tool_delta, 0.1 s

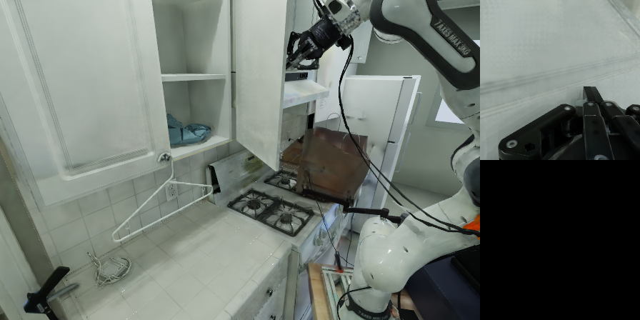R 135 2 727, -68 64 35, 58 76 -27, 1. Camera 777, 0 38 92, 100 0 0

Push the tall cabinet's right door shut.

R464482528510503506499
